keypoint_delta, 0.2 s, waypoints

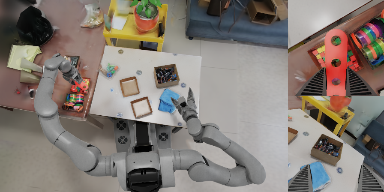R 223 1082 366, -7 61 79, 85 -38 36, 119. L -511 1230 521, -11 99 8, -60 0 -80, 48. Camera 1329, -1 95 31, 100 1 0

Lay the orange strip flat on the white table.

R500500500496502498504498502 L509499505506501506499498500
